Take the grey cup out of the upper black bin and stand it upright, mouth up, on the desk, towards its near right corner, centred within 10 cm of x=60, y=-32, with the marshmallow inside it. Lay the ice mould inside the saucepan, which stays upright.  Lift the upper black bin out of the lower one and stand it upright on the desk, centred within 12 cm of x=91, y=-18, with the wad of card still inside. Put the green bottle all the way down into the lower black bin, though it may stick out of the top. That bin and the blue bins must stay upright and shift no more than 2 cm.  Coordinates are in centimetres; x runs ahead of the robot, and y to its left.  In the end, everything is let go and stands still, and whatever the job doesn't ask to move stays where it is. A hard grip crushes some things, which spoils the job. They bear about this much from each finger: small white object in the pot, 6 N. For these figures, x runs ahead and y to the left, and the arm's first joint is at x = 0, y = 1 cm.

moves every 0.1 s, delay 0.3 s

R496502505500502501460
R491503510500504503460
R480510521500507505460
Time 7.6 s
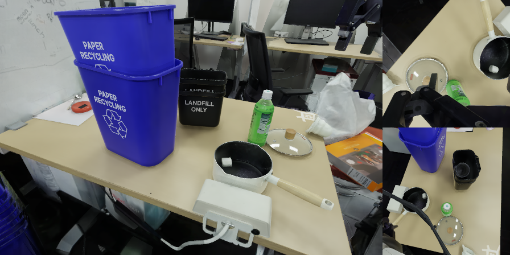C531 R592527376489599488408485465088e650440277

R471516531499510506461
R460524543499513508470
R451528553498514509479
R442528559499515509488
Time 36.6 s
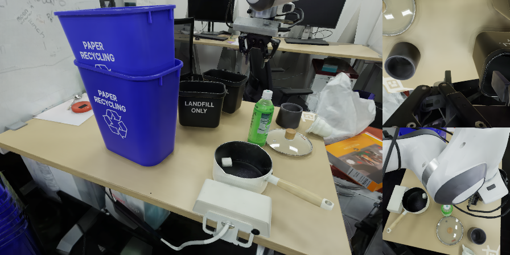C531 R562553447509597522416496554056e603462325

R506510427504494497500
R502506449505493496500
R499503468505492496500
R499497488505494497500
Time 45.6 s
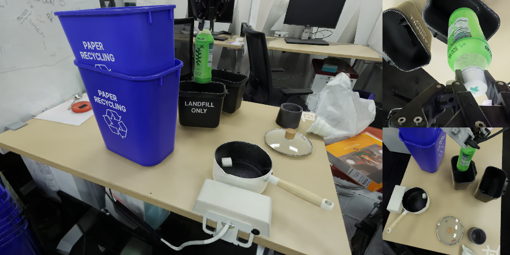C531 R513524450485595526413500451030e594478336

R500498499
hold
hold
hold
hold
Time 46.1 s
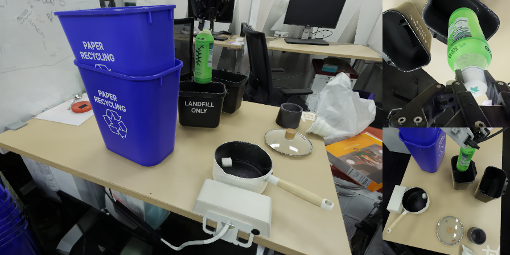C531 R513523449485595526413500451030e594478336

hold
hold
hold
hold
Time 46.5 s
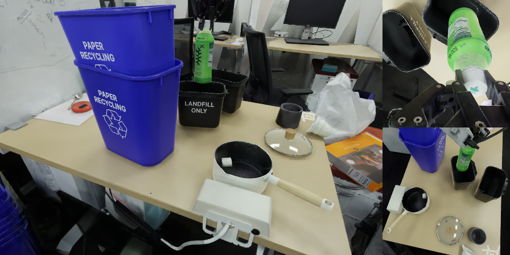C531 R513523449485595526413499451030e594477335

R500507501502499499490
R501513502503499498490
R500526502503498498490
R500535502503497497490
R500548501502498498490
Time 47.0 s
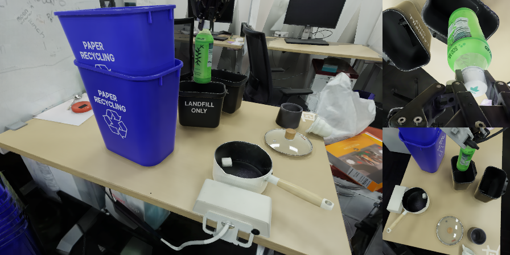C531 R513524450484595527413500451030e594477335

R500557500
R502568500
R502576501501499499490
R502572502
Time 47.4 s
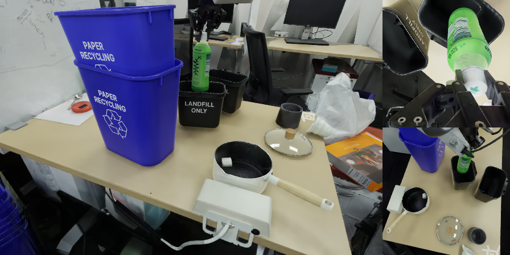C531 R512535450484595529413501450030e593477334

R502566503
R501549504
R500534504
R499521505
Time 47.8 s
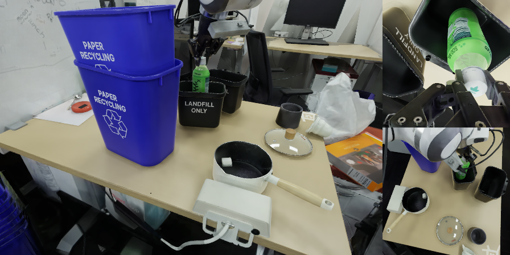C531 R512556449485595529413502450030e592478334

R498515505
R498511505
R499510505
R499508505500499500521
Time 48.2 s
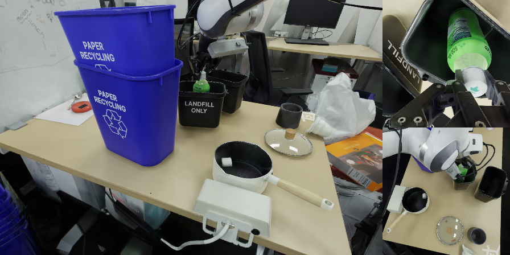C531 R513567449486595529413502450030e590481335

R499506506500499500521
R498504506500499500521
R498504506500499500513
R498504506500499500505
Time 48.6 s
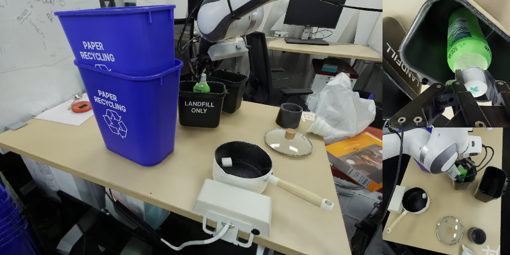C531 R513569449486595529413502450034e590481335

R498504506
R498503506
R498502506
R498501506
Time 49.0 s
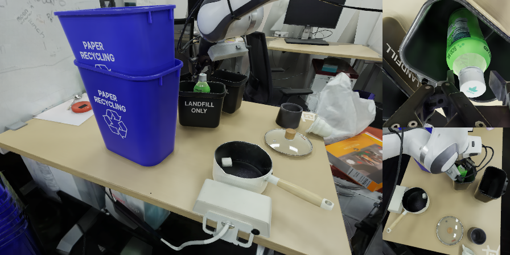C531 R513569449486595529413502450050e590481335

R498500505
R499500502
hold
hold
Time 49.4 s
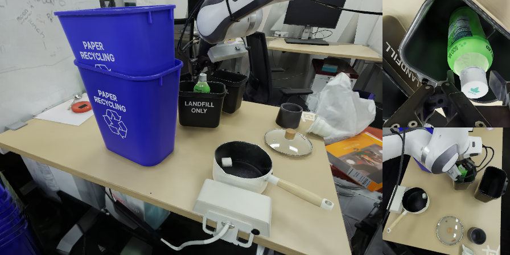C531 R513570450486595529414503449051e590483335

R500499498
R500499497
R500500498
hold
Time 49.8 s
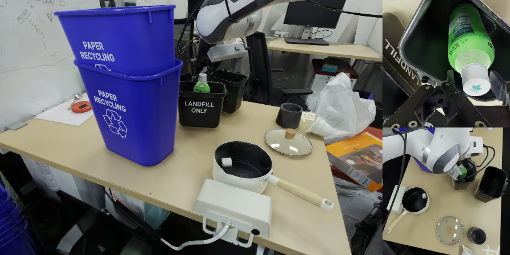C531 R512570451485594530414503449051e590484336

hold
hold
hold
R504494495
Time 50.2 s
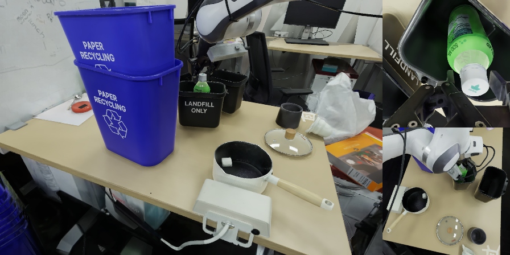C531 R512570450485595529414502449051e590483336

R507488491499500499500
R510475486
R513464481501500500500
R521464468501500500506
R529470455502500500506
R540487439
R550502427503500500500
R556518415503501501500
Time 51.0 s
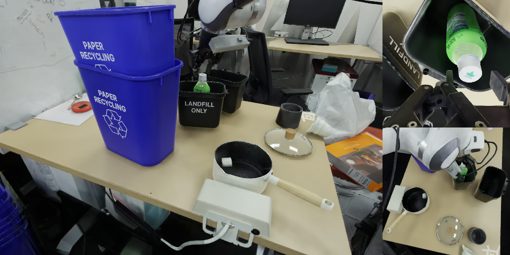C531 R513562448484594529414501449054e592477333

R558527407503501501500
R555534402502501501500
R549537400502501502500
R541539401502501502500
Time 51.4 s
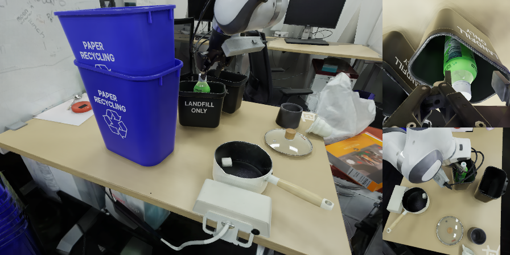C531 R521562433482593531414501448057e598463323

R535541404502501502500
R529543408502501502500
R525544412502501503500
R521539421502501503500
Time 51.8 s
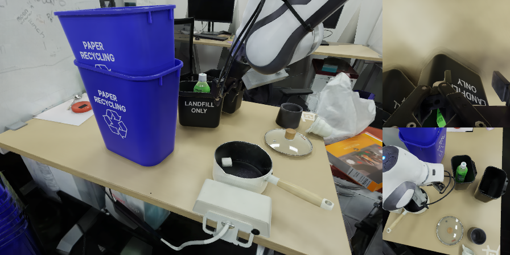C531 R531575408482593532415502448057e603454312

R518533430502501503500
R514521447501501503500
R510513460501501503500
R508505477501501503500
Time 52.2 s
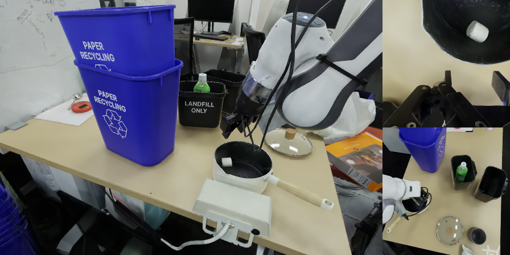C531 R535589385482592533415502448057e601452304

R508500488501501503500
R507498494
R507498495
R507498495
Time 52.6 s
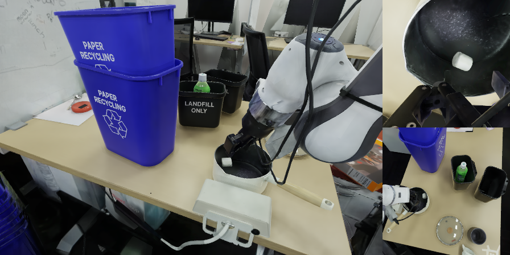C531 R536594373481592534415501447057e598453299

R506498494
R506498494
R504498494
R502497496
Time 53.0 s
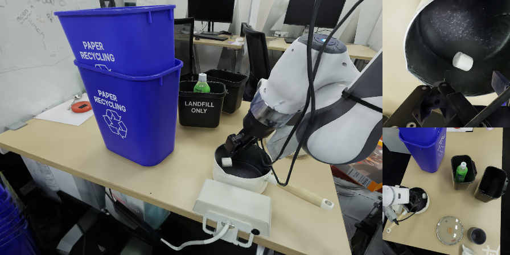C531 R537594373480592534415501448057e598453299

R500497497
R500496499
R500497500
hold
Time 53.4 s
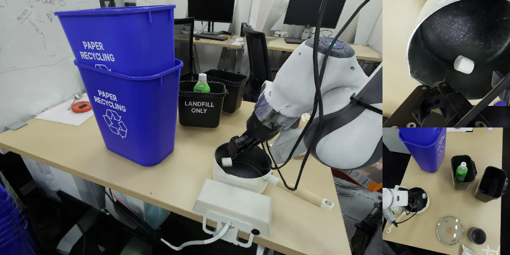C531 R538595372479591535414500448057e598453298

hold
hold
hold
hold
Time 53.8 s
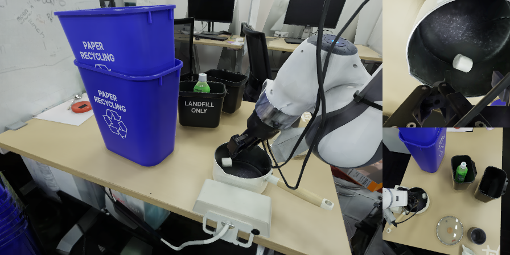C531 R538593372478591535414500448057e599452299

R497508504
R494515508
R492531513500498498500
R489546519500497497500
R486552522501497498500
R484554522
R485547519501498498500
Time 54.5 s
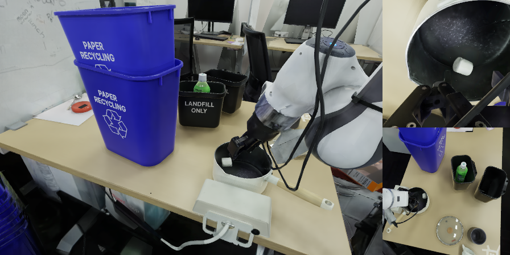C531 R538596372479592533415499448057e598453301

R485538516
R485528517500499499490
R484520518501500501490
R487515515500500501493
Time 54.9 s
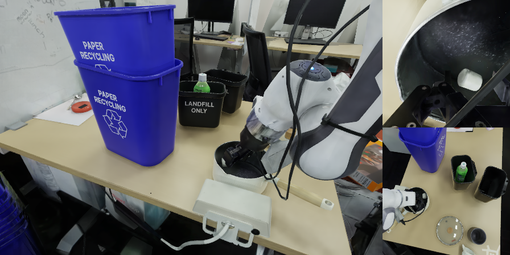C531 R537608376481593533415502447057e590461307

R490513511
R492512506
R493511504
R494511503
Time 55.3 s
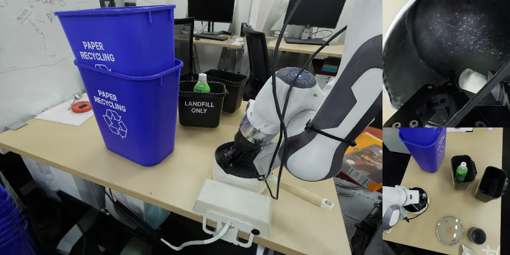C531 R535611380482592533415502447046e587465310

R494511502
R495510503
R496507503
R498504502
